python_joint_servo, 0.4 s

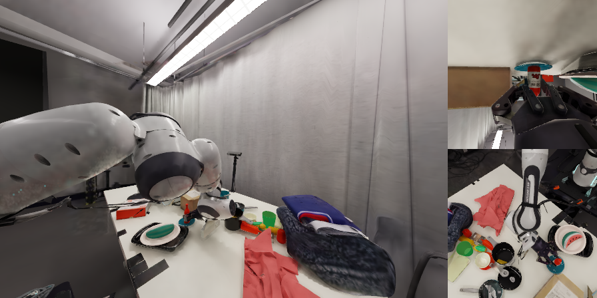R joints -33 63 44 -101 34 131 -131, 574 262 50, -16 90 -41, -98 -17 1, 38. Camera 182 -409 480, 72 69 -3, 69 -72 2
arm.servo_j([-0.583, 1.097, 0.766, -1.767, 0.590, 2.283, -2.279])
arm.gripper.move(0.038)

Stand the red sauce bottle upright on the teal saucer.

arm.servo_j([-0.610, 1.073, 0.763, -1.770, 0.581, 2.250, -2.272])
arm.gripper.move(0.064)
